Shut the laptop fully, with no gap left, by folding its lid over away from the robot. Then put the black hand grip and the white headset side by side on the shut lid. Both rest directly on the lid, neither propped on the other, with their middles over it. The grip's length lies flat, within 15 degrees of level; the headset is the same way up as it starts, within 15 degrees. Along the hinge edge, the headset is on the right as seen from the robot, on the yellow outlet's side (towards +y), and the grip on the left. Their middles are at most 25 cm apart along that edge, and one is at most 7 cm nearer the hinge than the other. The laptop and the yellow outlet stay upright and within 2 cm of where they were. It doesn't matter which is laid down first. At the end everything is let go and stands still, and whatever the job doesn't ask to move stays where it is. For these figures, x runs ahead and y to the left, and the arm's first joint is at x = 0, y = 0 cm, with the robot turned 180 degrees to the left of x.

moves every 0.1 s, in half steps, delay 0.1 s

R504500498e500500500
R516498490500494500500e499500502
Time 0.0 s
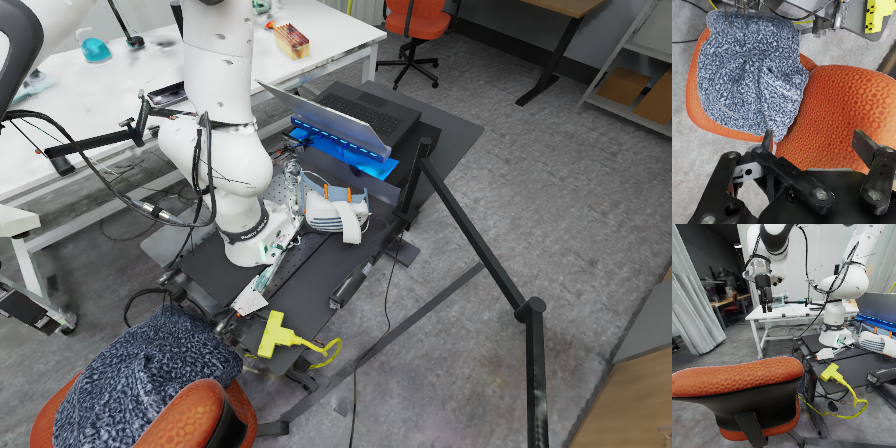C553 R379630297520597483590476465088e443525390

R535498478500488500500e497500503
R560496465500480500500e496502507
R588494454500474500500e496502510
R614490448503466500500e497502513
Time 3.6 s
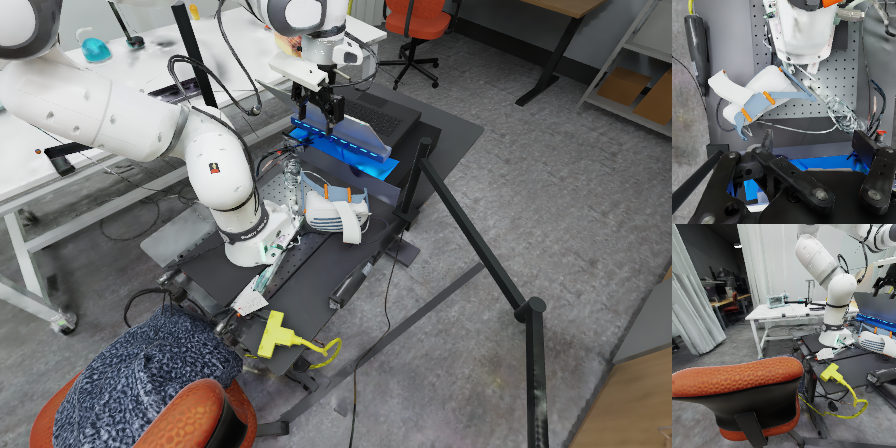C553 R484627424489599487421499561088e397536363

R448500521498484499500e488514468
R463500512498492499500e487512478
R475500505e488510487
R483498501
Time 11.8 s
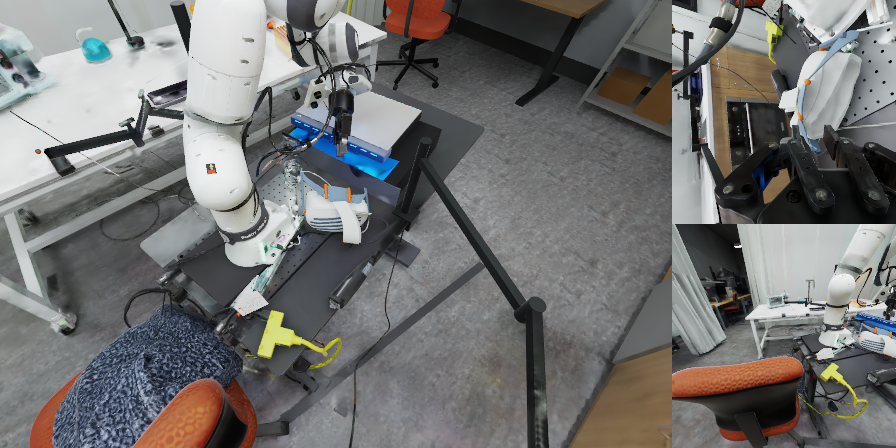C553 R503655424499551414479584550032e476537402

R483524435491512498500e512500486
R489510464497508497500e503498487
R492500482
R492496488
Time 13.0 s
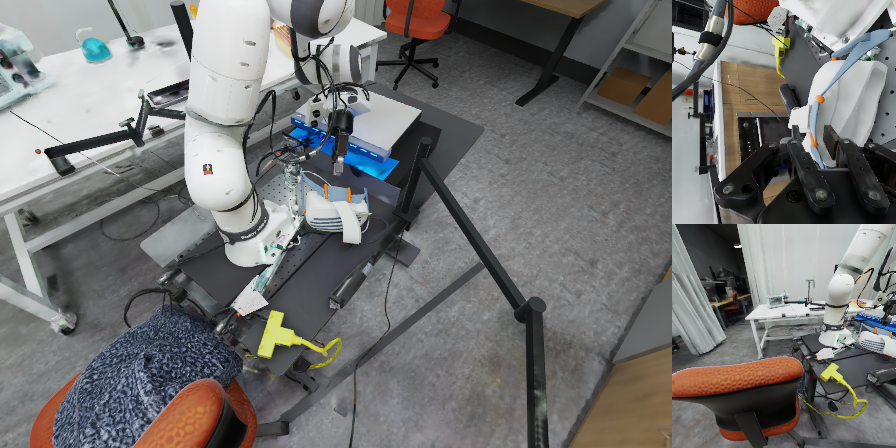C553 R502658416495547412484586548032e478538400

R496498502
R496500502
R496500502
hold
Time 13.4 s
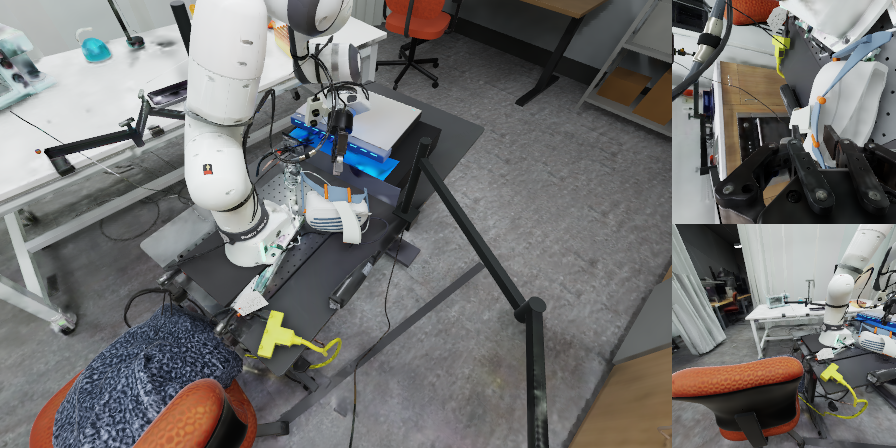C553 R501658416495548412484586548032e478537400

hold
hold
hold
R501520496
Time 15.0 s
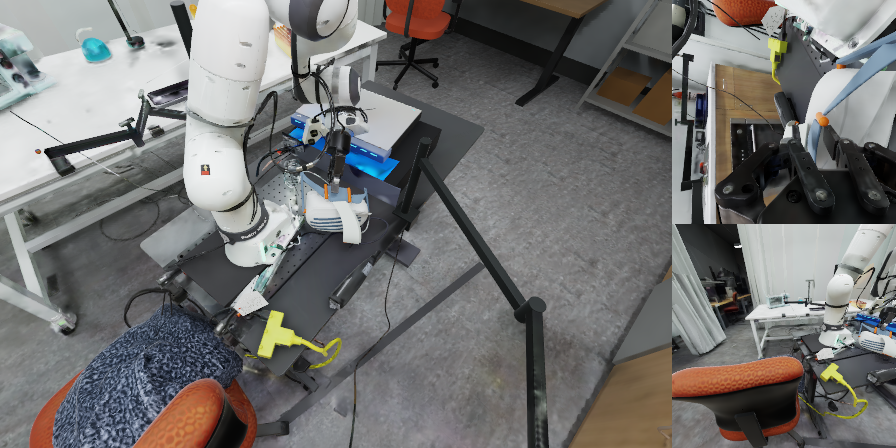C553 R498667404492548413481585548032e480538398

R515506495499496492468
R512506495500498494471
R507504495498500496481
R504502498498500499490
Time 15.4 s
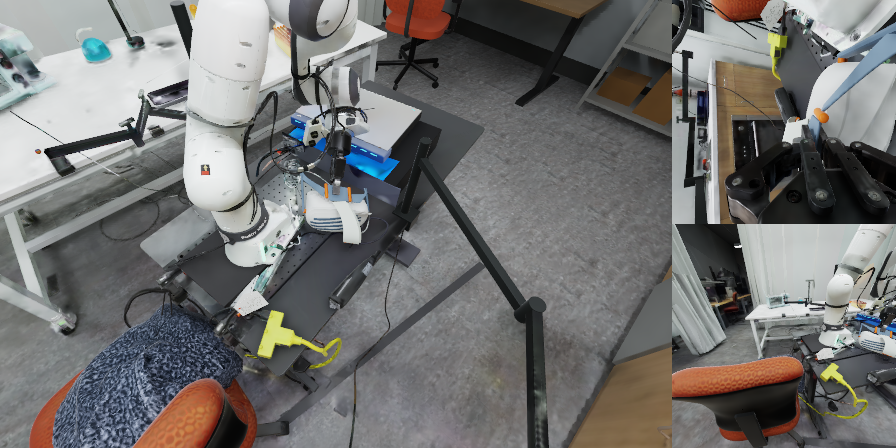C553 R500667404495548412483586548005e480538398

R501502498500500500495
R500502500500500500495
R500502500500500500495
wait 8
R503476503499504502495
R505450507499508502495
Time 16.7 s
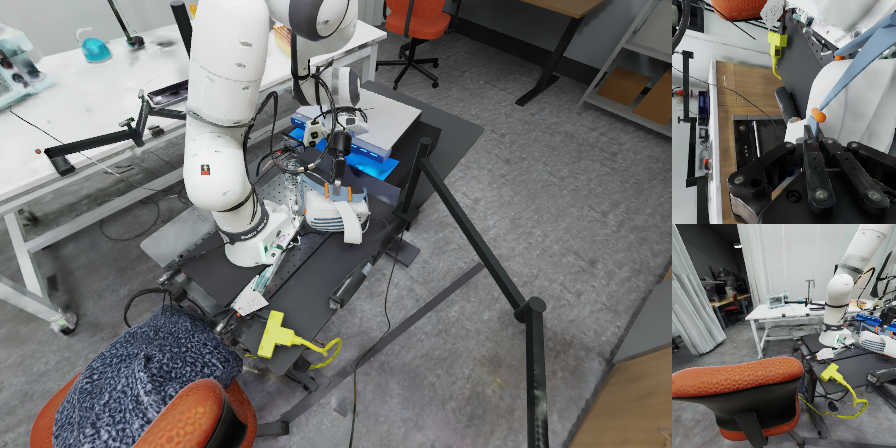C553 R500667404495548412484586548005e479537397

R509398514499518502495
R511348521500524503495
R512304532499532504495
R508278536499534504495
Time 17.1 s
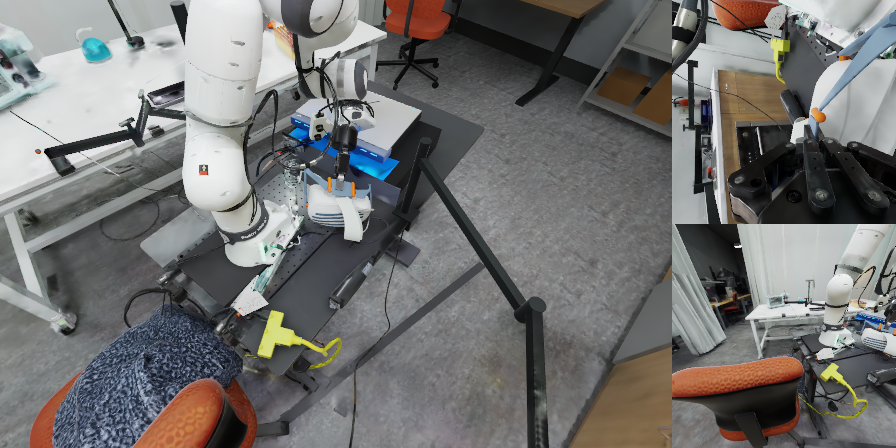C553 R504656405486548413489586549005e476535395

R513294567499548507495
R516322597499564510495
R527378630499578513495
R537428652500588516495
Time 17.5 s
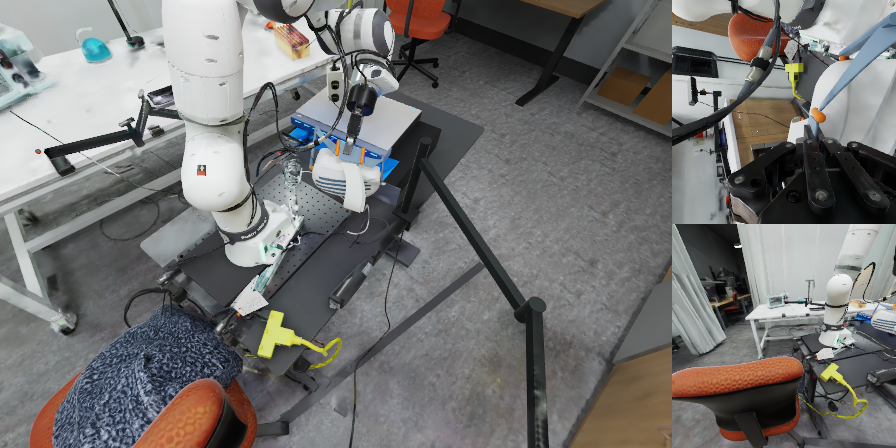C553 R508631415466549420505586551005e474534394

R548466667497594519495
R551484675496594520495e657640560
R553484682494594522495e639644560
R553474685496590520495
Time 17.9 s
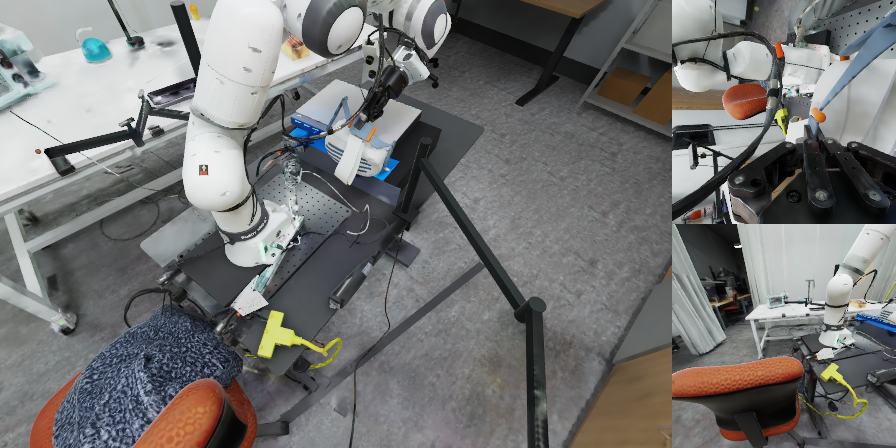C553 R515630433435550443525585546005e489544396

R555460686497588519495
R556452685500584518495
R557446680501584517495
R557446678502582515495
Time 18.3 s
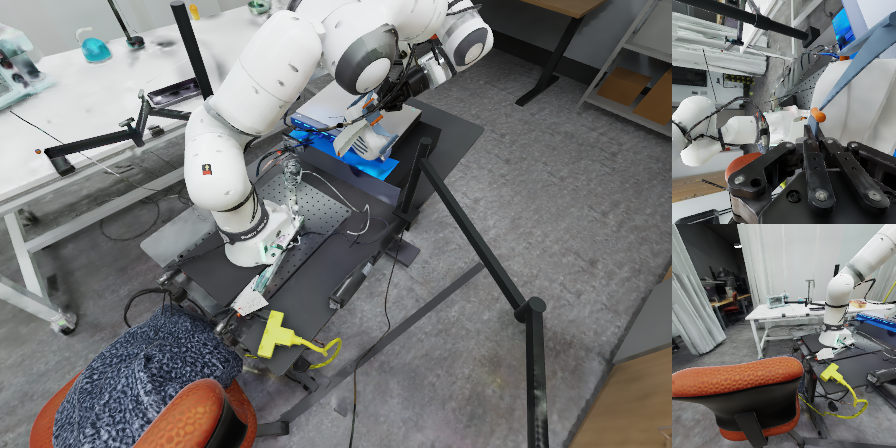C553 R525633461412545485541588526005e503561400

R557450678502582513495
R556450676504584511495
R547466658505574512495
R537480636505566512495
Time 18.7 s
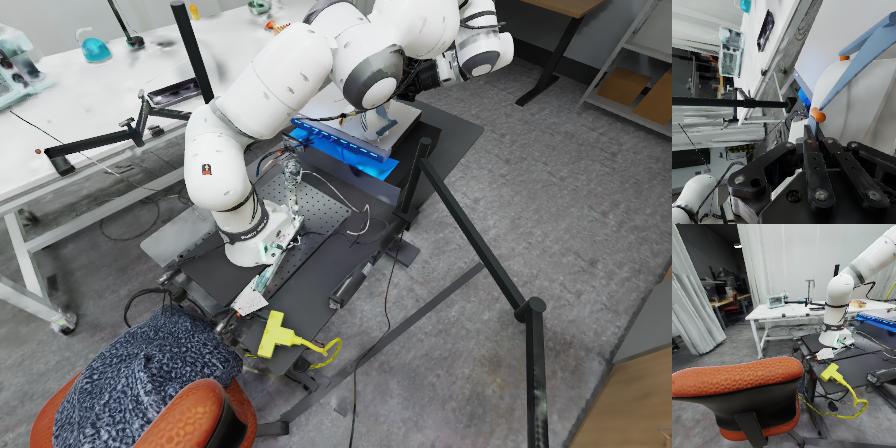C553 R537634485414545524547588506005e507567400

R513500591506542511495
R495512557506522511495
R484506534506508511495
R483506528508504509495
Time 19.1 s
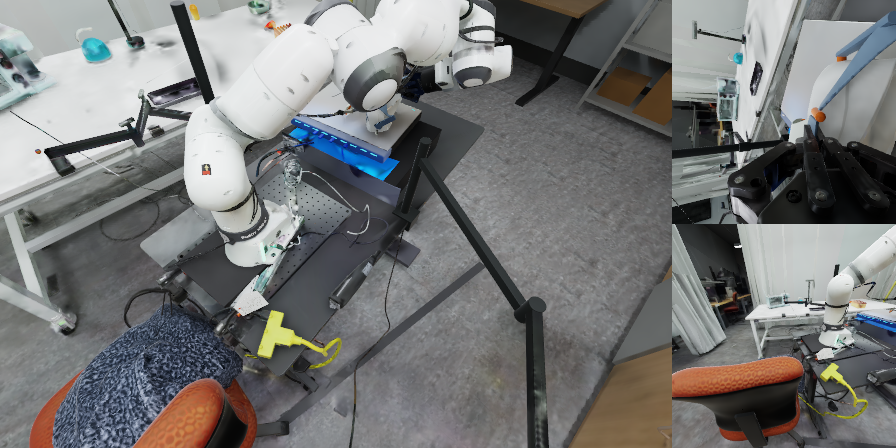C553 R541638493418544538546589497005e507567400

R482502527508502507495
R482502527508502507495
R480502525508500507495
R480502525509500505495
R480502525509500505522
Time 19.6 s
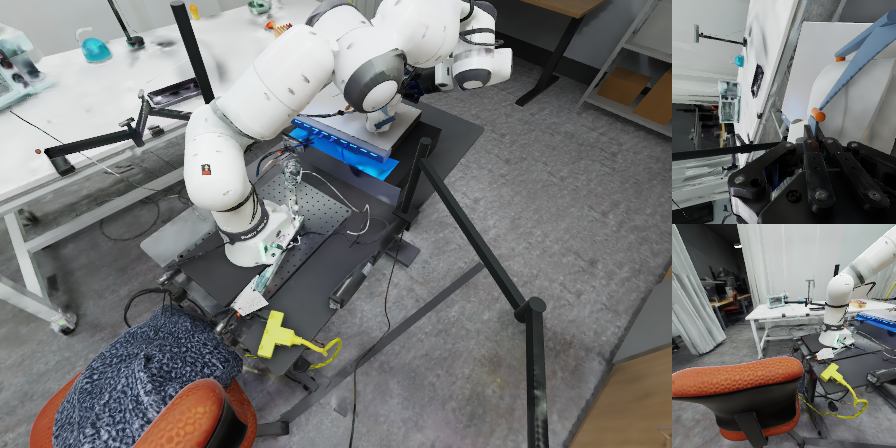C553 R541639493418543538546589497005e508568400

R480502525509500505522
R480500525509500505521
R483490525509500505511
R489486522509500502500
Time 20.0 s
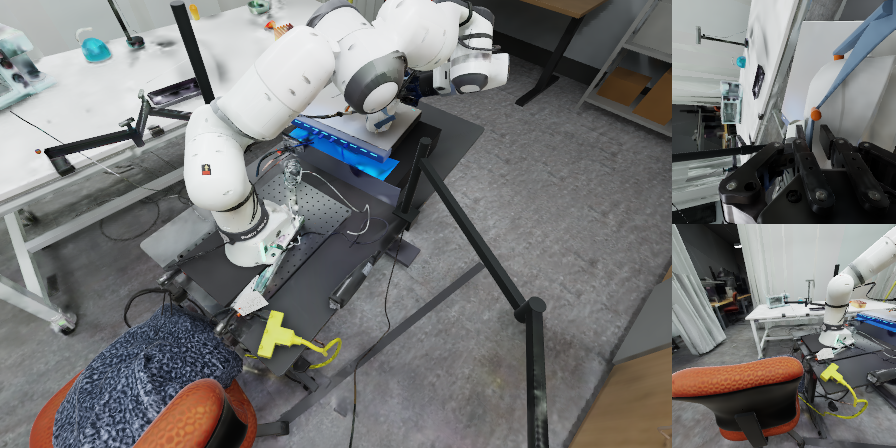C553 R540640494418541539544590497025e508568400

R491490516
R494492510
R499494504
R503496500
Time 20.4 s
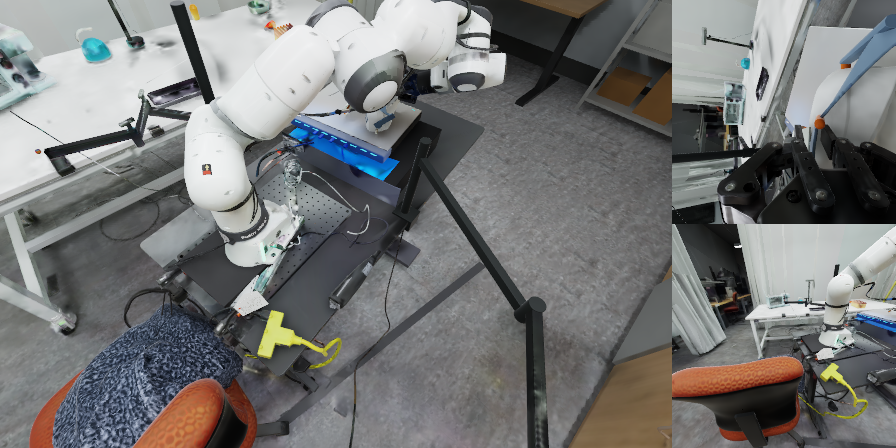C553 R538639496417540540543590500026e508568401

R503496497
R503498497
R503498497
R503498497
R503498497
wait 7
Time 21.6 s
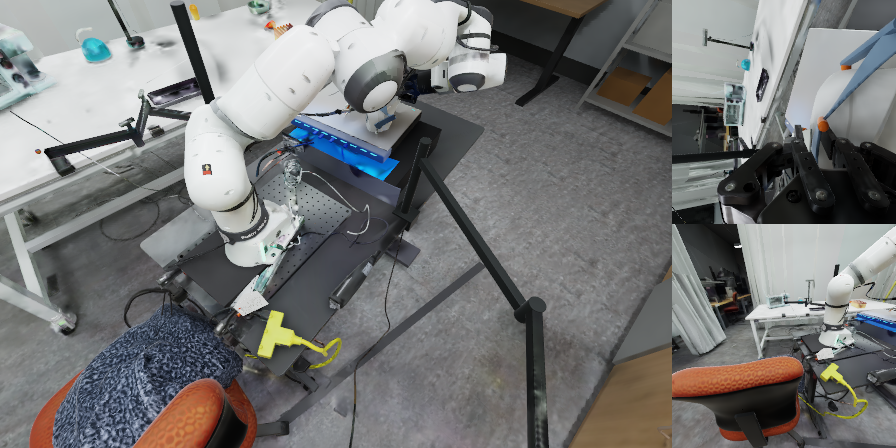C553 R539639496418539541543590500026e508568401

hold
hold
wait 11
R518490489
R540480479
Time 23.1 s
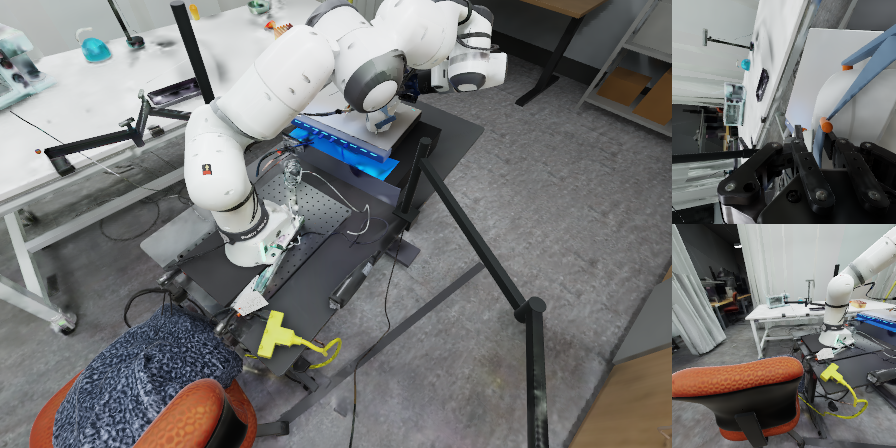C553 R539638496417539540543590500026e508568400

R561468460497500497500
R577462448495500496500
R547456413486504485500
R511452384477506475500
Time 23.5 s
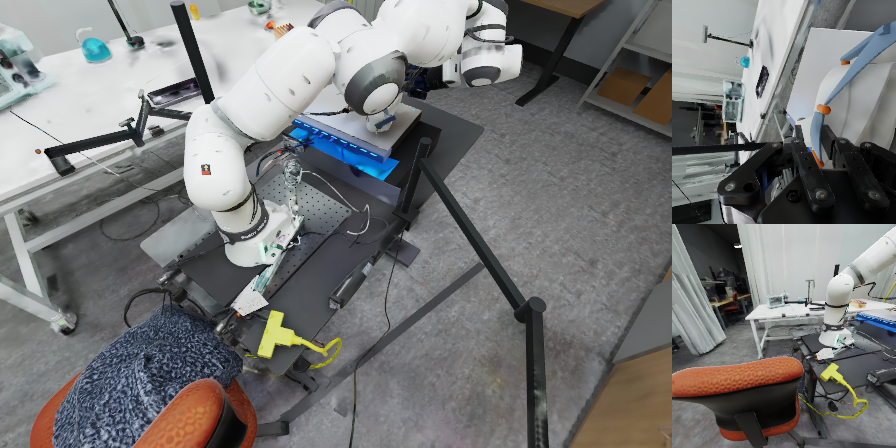C553 R545633490418542540546589500026e507567398

R465454355468508464540
R428452333463508454540
R404472321462508446540
R385496309461508445540
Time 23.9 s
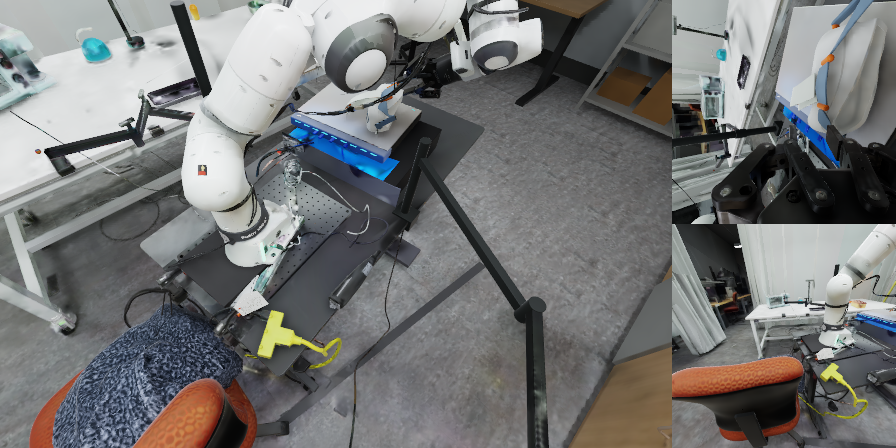C553 R547622470430563535562577487047e493548390

R366528301460510449540
R352558293460510454532
R349580290462510459523
R355586289463510460515
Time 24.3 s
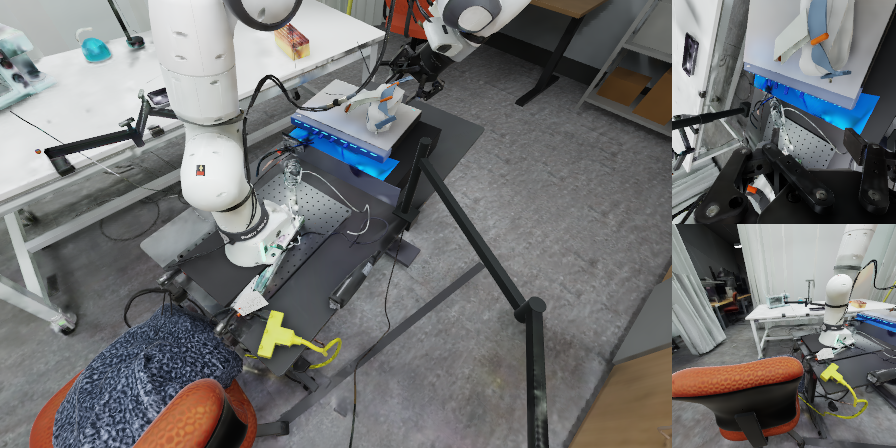C553 R535619444451584523579554471082e463528383

R377584294467510458506
R405570302472510457500
R429568308477512459500
R445570314482512463500
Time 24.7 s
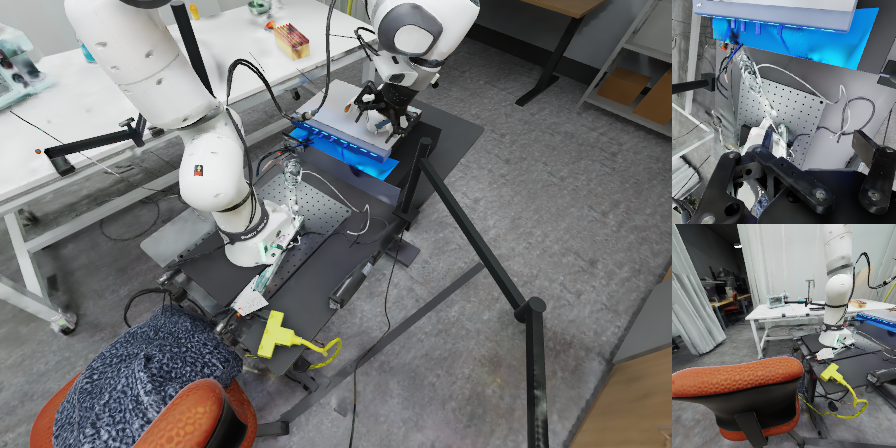C553 R519629415467594510585534460088e435524378

R462582318487512473500
R474592323490512478500
R486600328493512483500
R492606333493512486500
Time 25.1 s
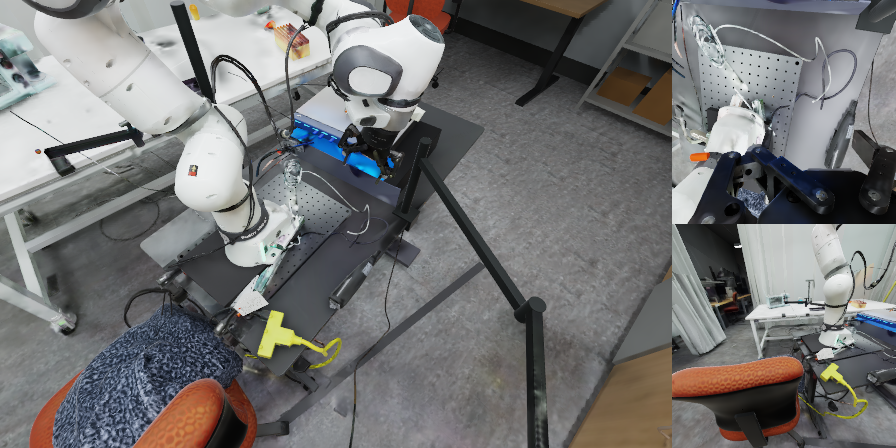C553 R514641387478597506585522451088e421525377

R495606336494512489500
R496606337495512490500
R498612344495510493500
R500618348497510495500
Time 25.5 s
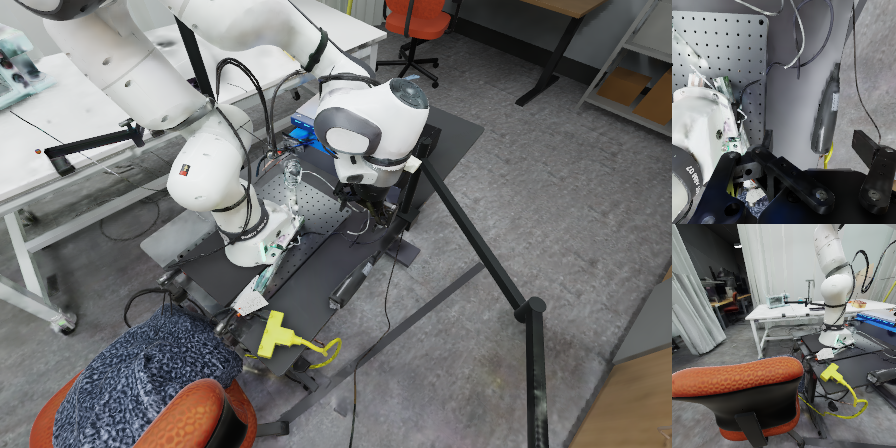C553 R513655363484599504581516444088e425525376

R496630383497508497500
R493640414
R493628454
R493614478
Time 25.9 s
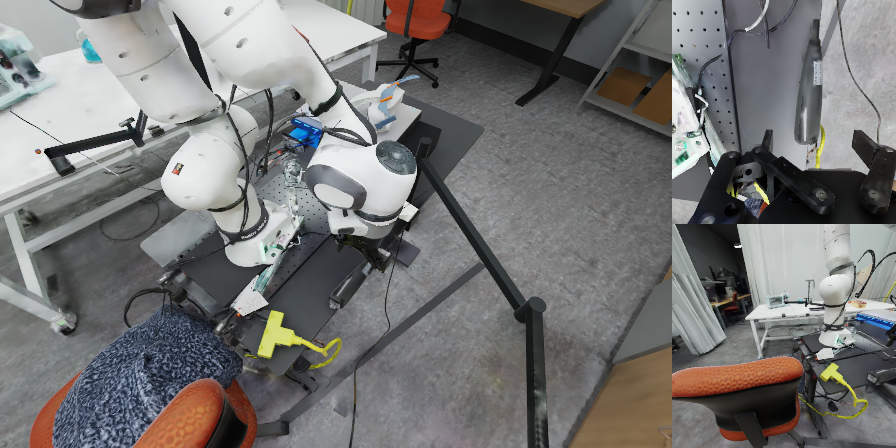C553 R511672348486599504579513440088e440523372

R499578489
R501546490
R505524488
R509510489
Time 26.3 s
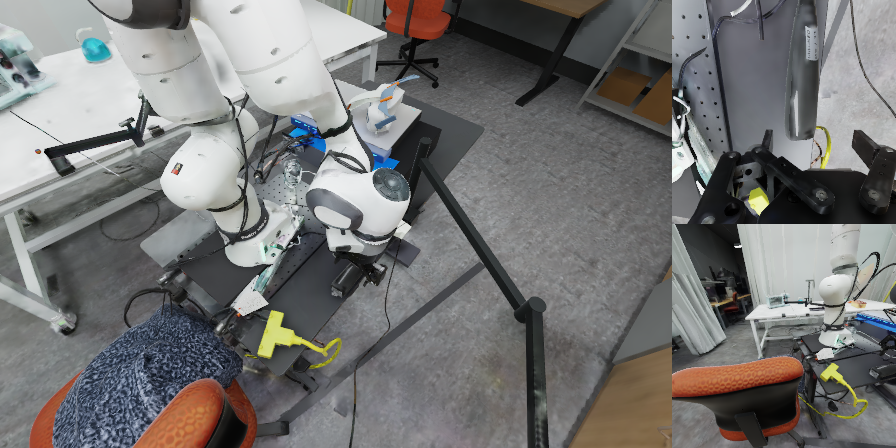C553 R510681348484599505579515440088e452524369

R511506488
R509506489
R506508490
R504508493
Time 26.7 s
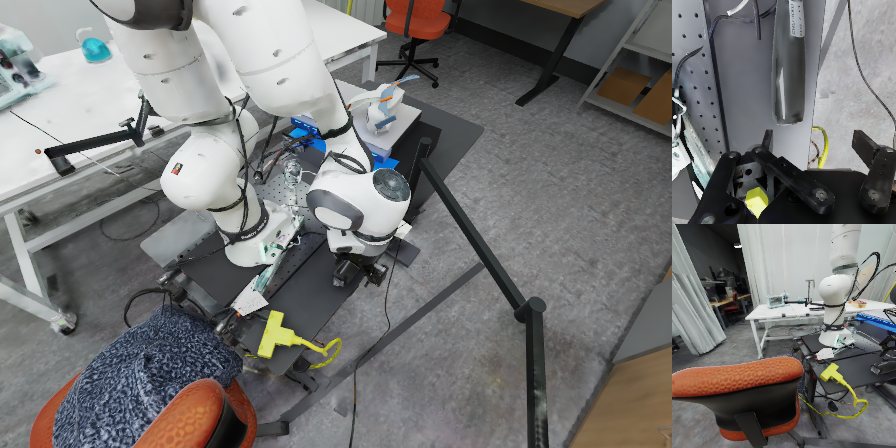C553 R511681347485599504579514441088e452524369

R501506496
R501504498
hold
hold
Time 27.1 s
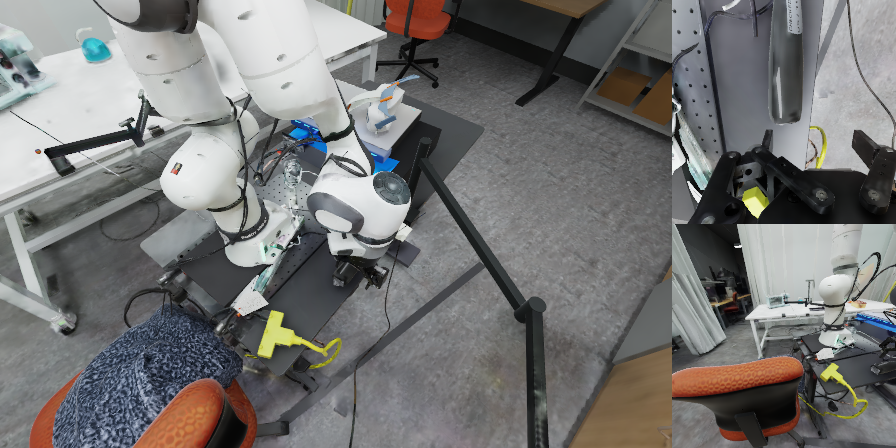C553 R511682346485599504580514441088e454525368

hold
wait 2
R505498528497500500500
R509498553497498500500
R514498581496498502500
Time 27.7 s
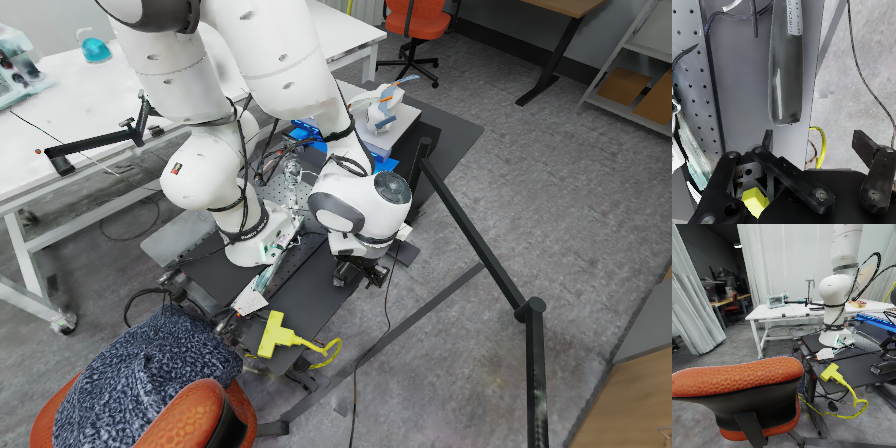C553 R512682348485599503581514442088e454525369

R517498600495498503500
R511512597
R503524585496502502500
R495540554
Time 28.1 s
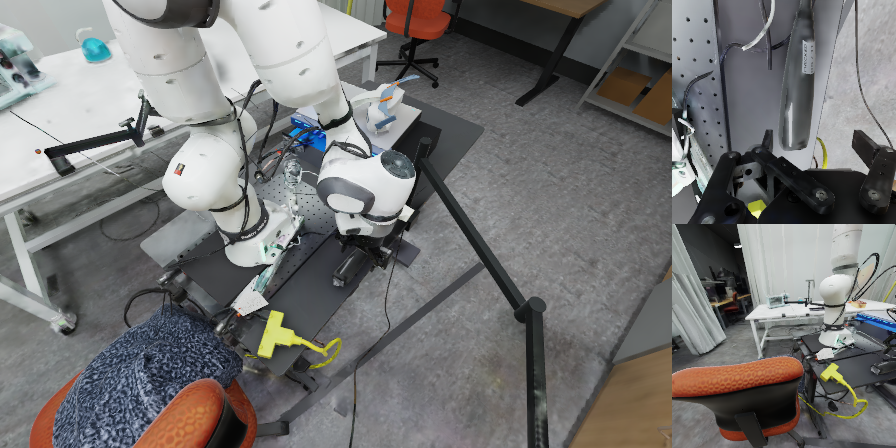C553 R515683361485599500583513445088e457525371

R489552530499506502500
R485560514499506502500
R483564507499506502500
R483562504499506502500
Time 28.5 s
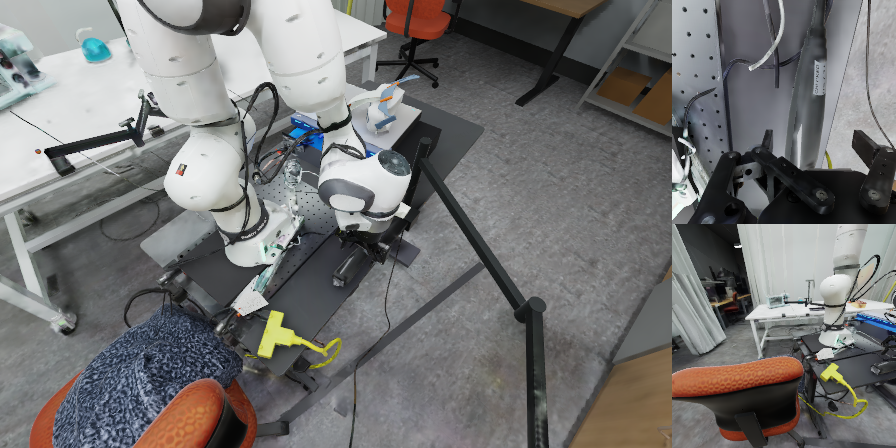C553 R514690365485599499583512445088e464527371

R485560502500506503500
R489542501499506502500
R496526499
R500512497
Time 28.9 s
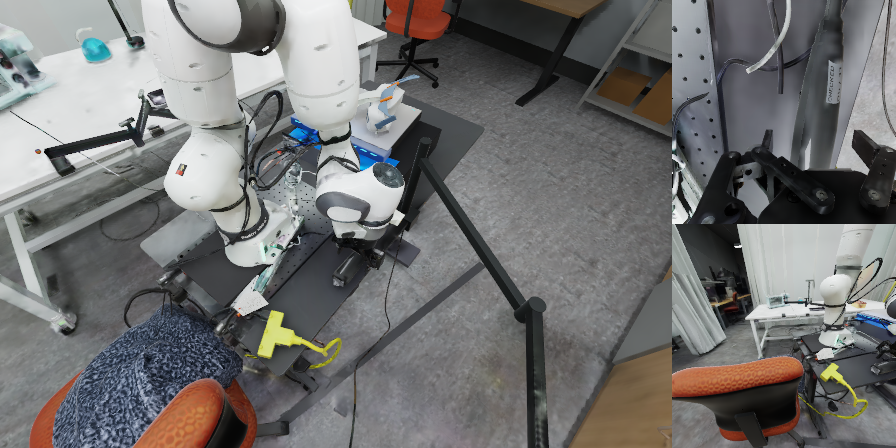C553 R512696365484599500582513445088e471530369

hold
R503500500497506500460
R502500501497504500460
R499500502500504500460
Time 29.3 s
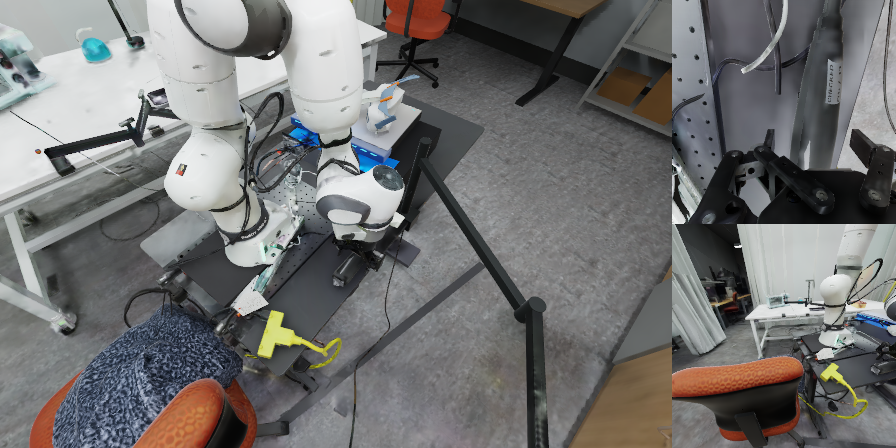C553 R512697365484599500582513444080e473530368

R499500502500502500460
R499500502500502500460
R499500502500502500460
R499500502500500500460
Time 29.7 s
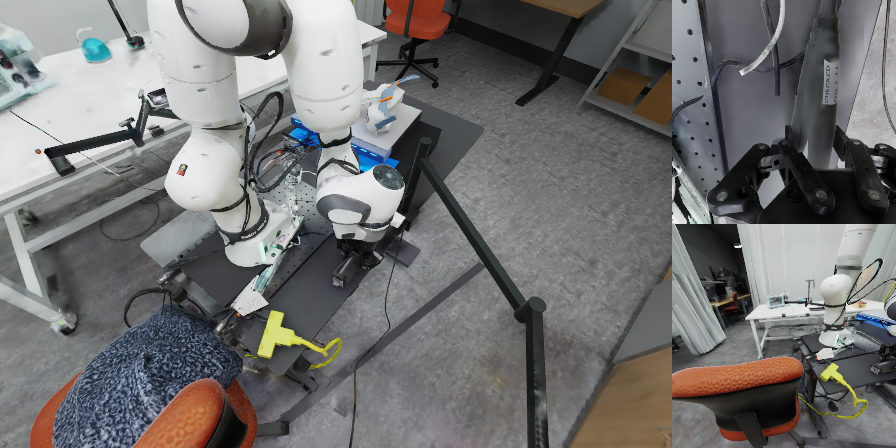C553 R513697365484599499581513443048e473530369

R499500502500500500460
R499500502500500500460
hold
hold
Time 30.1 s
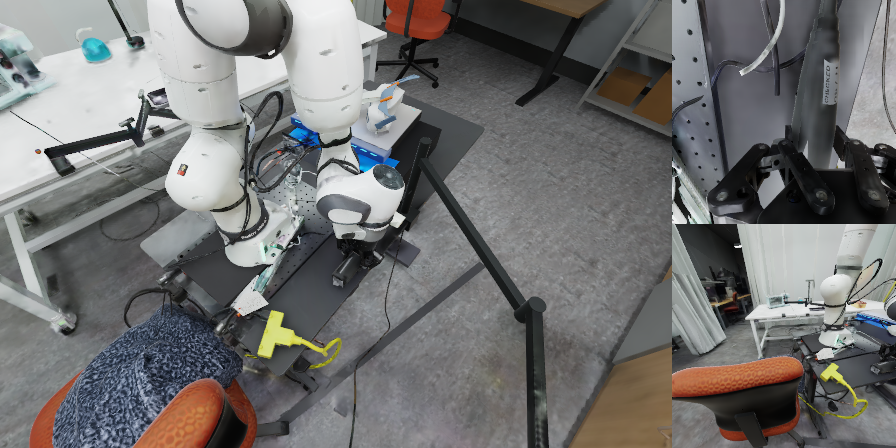C553 R513697365484599499581513443048e472530369

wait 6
R502474510500496500490
R507446517500490500490
R514394533500478500490
R519348546500468500490
R519320572501450498490
R513310594503434497490
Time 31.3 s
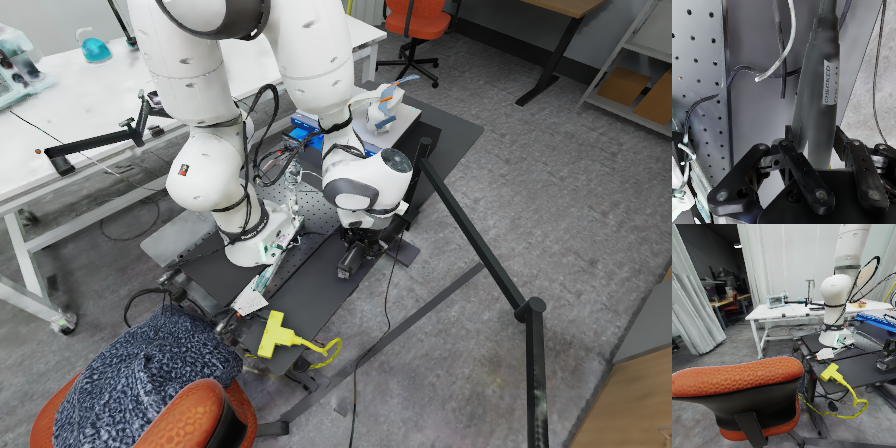C553 R517684370483598497588514454048e459526373

R499334616503422497490
R490362627503414500490
R480392632503408500490
R478410632503406503490
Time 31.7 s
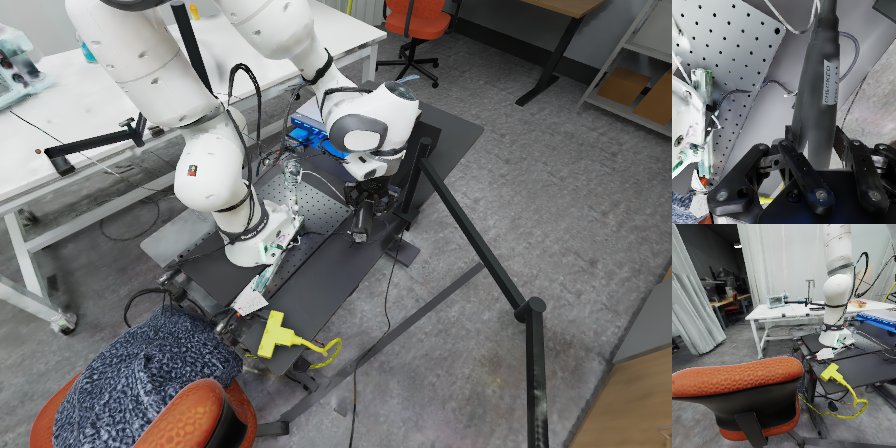C553 R519663389488599489599512494048e437523377

R472424632505406504490
R466430633503406505490
R454440632503406505490
R445446633503406505490
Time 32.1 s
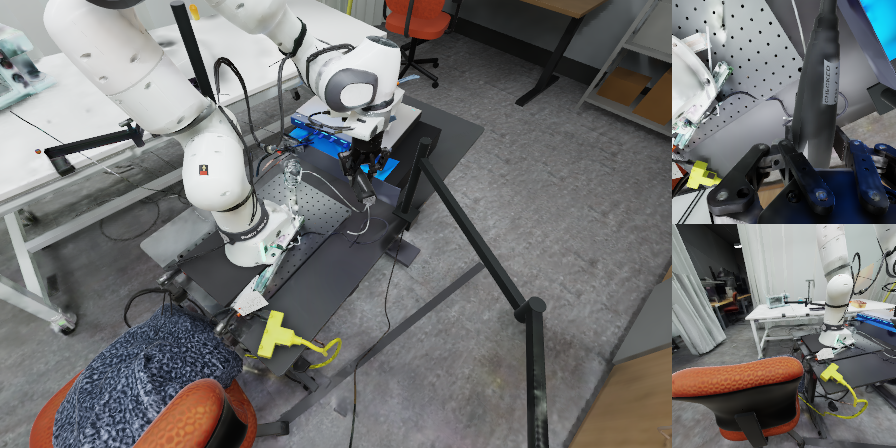C553 R516656407493599485593511535048e429524377

R431456634500406506490
R421464633500406506490
R410472634500406506490e454510507
R403478633500406506490e454510513
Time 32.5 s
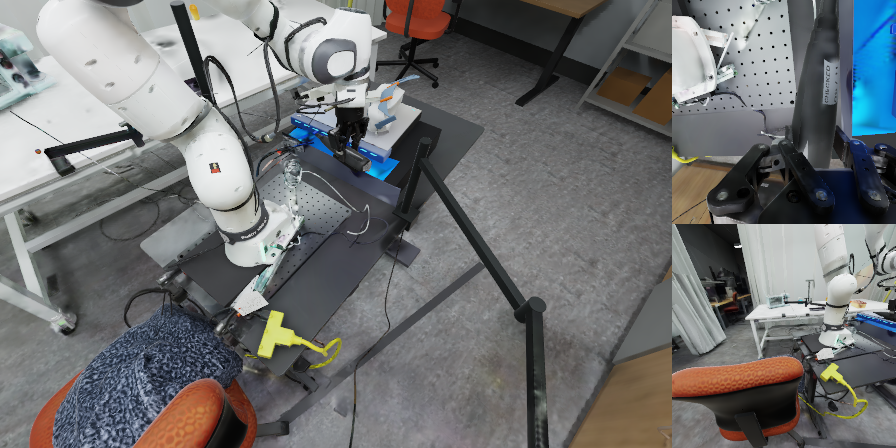C553 R505651431502599484562512578048e425524376

R402480630499406504490
R405482630499406504490
R407484634499406504490
R410488639500406506490e497502534
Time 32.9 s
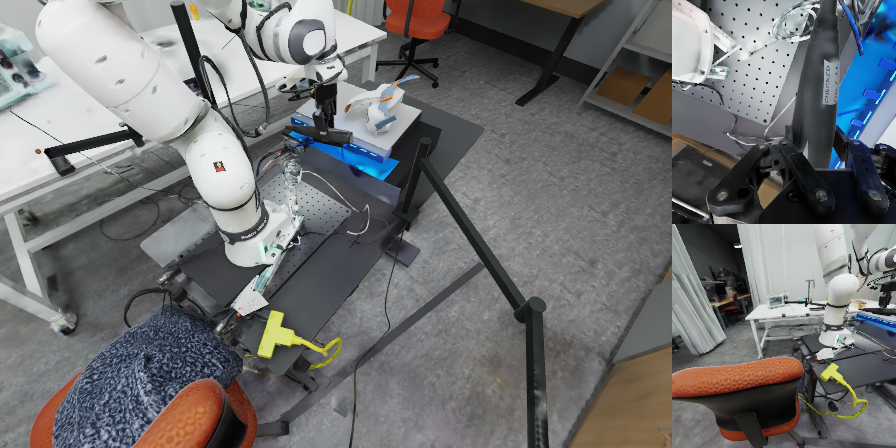C553 R491649451510598485519513597048e422525378

R421494648500406506490e516500551
R429498654499406507490
R456500663498410509490
R483502671498412509490
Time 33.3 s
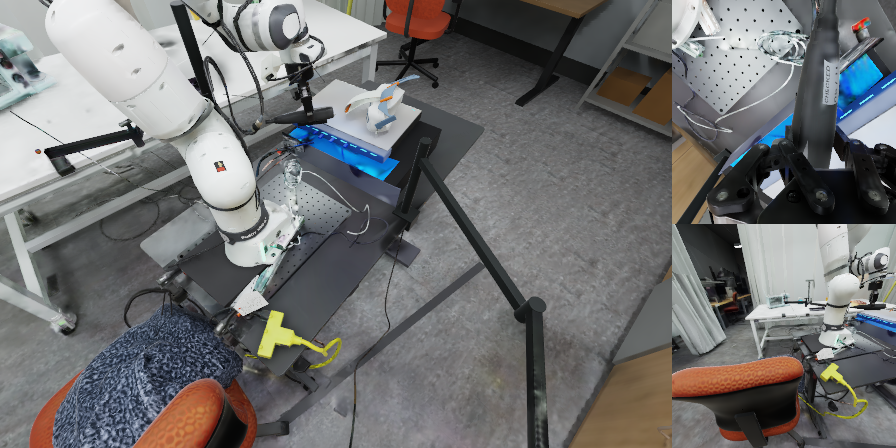C553 R479648470516598490478513597048e425525382

R520506677498422509490e688510598
R546510678498430511490
R570514673497442513490
R586516666497452513490e734576593
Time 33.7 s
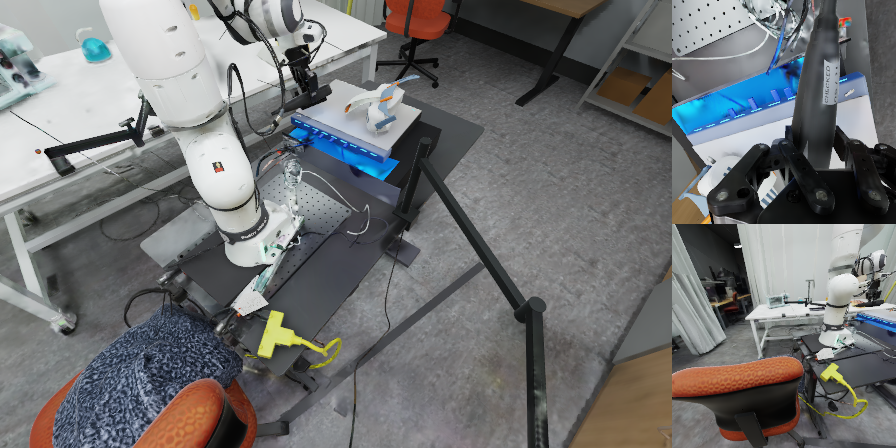C553 R480647494521598496443515581048e444526394

R592516653495460512490e714594589
R594514648497464513490
R575526624497470513490
R556538600496474510490
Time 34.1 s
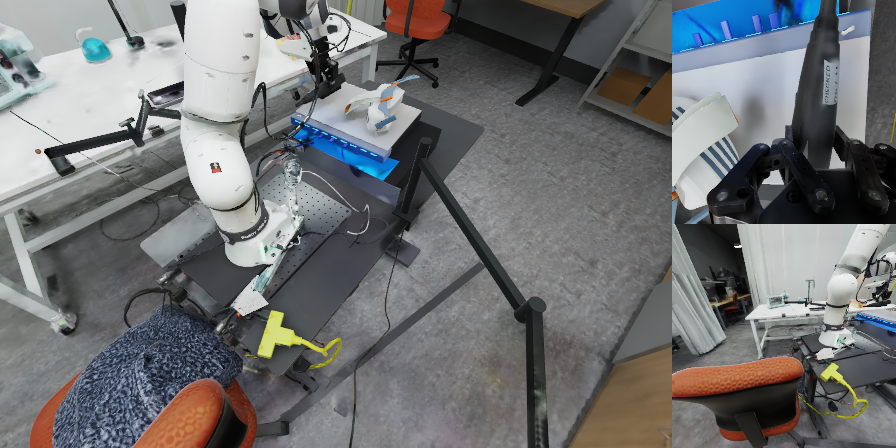C553 R494651515519598500428515568048e470536406

R530548563495482506490
R511552539495486503490e563566534
R503540521494490500490e549550519
R502528513497494500490
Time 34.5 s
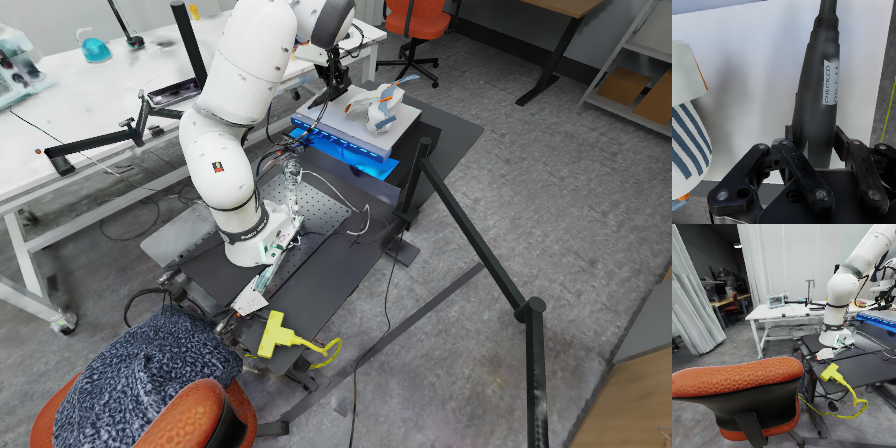C553 R499662524516599500422513561047e483548414

R503514508
R506504505
Re525518495
Re524518494
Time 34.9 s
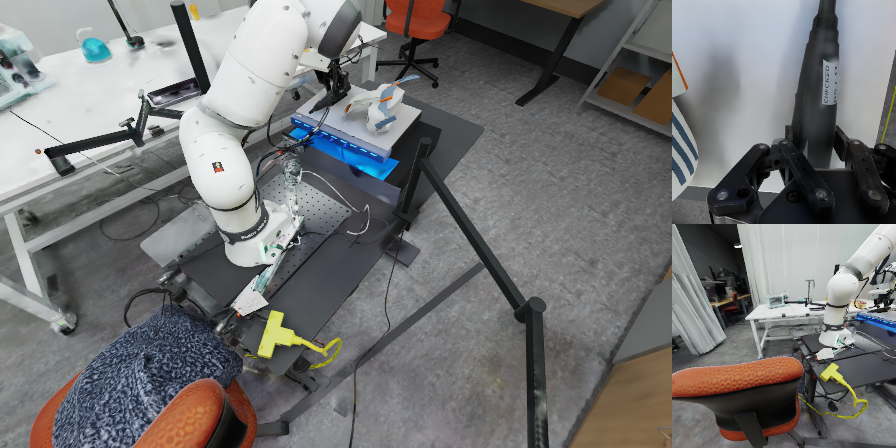C553 R499665525517599500422513561047e486552415

hold
hold
R501500498497500503527
R501500498497500503527
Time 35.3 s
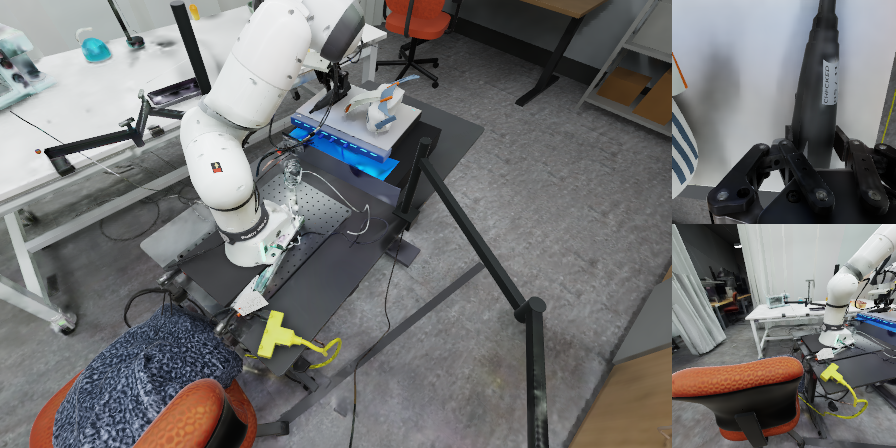C553 R499665525517599500422513561047e488553415

R501500498499500502527
R500496500499500502520
R500490500500498500511
R500488500
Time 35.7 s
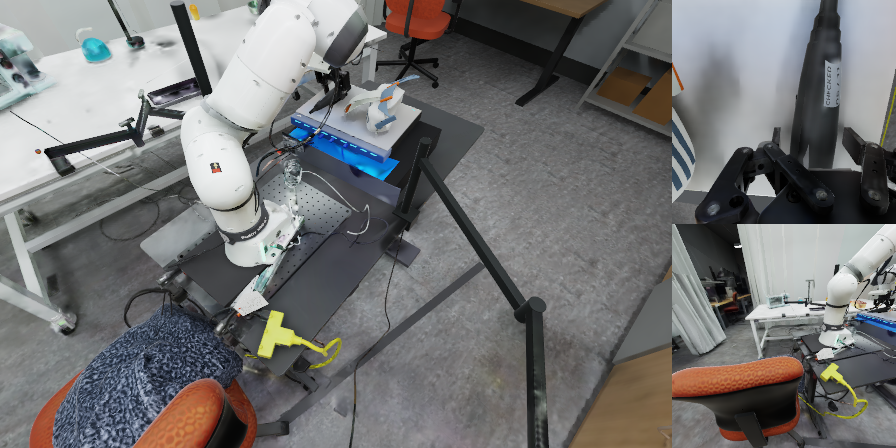C553 R500666525515599499422512561074e489554415

R500488500
R500492497
R501496496
R502496494
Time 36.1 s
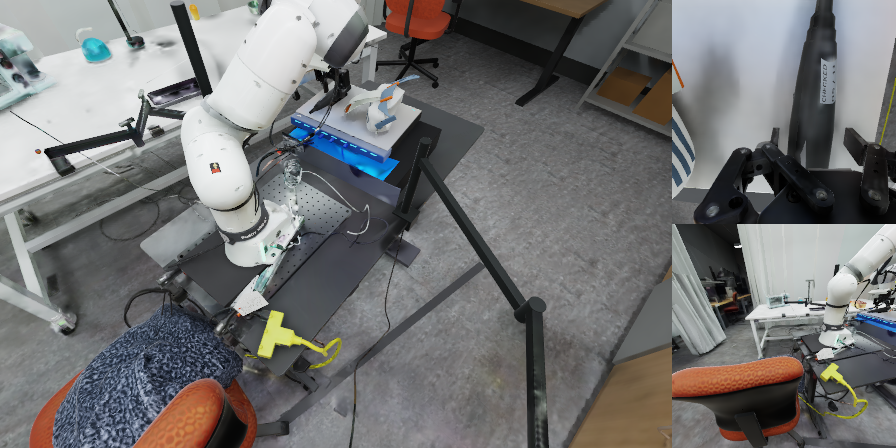C553 R499665526515599500421512561074e490554415

R502496494
R502498494
R502498494
R502498494
R502498494
R501500496
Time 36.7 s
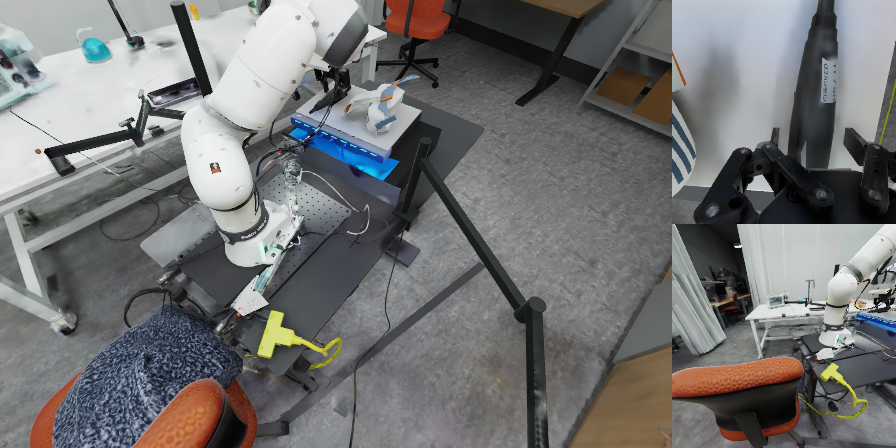C553 R499665526516599500421513560074e489554415

R501502496
R501502496
hold
hold
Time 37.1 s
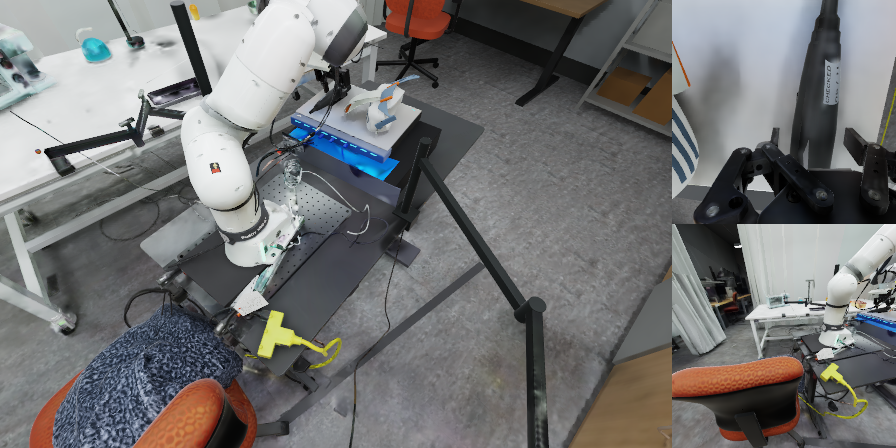C553 R500665525516599499421514560074e489554414

hold
hold
R497500503
R497500503
R497500503
R497500503
R497500503
R497500503
R497500503
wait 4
R494478500
R492454501
